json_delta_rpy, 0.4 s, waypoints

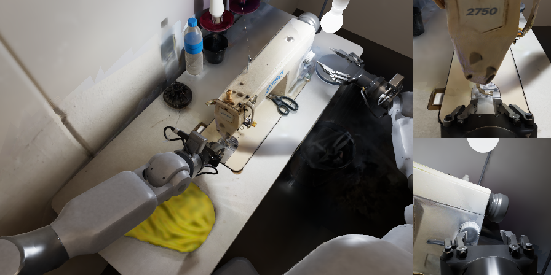R 506 -727 139, 98 18 1, 17 -92 35, 61. L 466 -267 43, 24 -70 -67, -95 -32 -1, 26. Camera 131 13 852, 41 -28 -87, -56 -83 0

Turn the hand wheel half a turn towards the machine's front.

{"right": {"position": {"x": 9.6, "y": -12.6, "z": 20.0}, "rotation": {"roll": 16.3, "pitch": 3.2, "yaw": -2.1}, "grip": 0.76}, "left": {"position": {"x": 0.7, "y": -0.3, "z": -0.8}, "rotation": {"roll": 0.0, "pitch": 0.0, "yaw": -0.1}, "grip": 0.30}}
